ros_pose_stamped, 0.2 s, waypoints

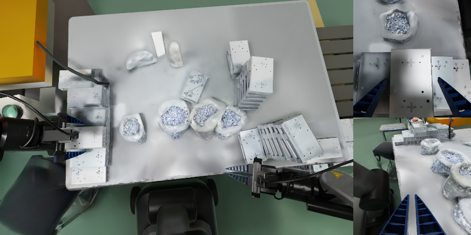R 172 -207 123, 20 84 -50, 97 -23 0, 10. L 338 306 120, -2 -50 -87, -100 5 0, 95. Camera 267 -23 754, 18 -3 -98, -9 -100 1
right_pose: {position: {x: 0.1717, y: -0.2069, z: 0.1233}, orientation: {x: -0.678, y: -0.540, z: -0.392, w: 0.310}}
right_gripper: {position: 0.0102}
left_pose: {position: {x: 0.3381, y: 0.3059, z: 0.1198}, orientation: {x: 0.667, y: -0.699, z: 0.177, w: 0.186}}
left_gripper: {position: 0.0950}

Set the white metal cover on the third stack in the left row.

right_pose: {position: {x: 0.1718, y: -0.2071, z: 0.1232}, orientation: {x: -0.677, y: -0.540, z: -0.392, w: 0.310}}
right_gripper: {position: 0.0093}
left_pose: {position: {x: 0.3402, y: 0.3177, z: 0.1575}, orientation: {x: 0.666, y: -0.700, z: 0.179, w: 0.185}}
left_gripper: {position: 0.0963}
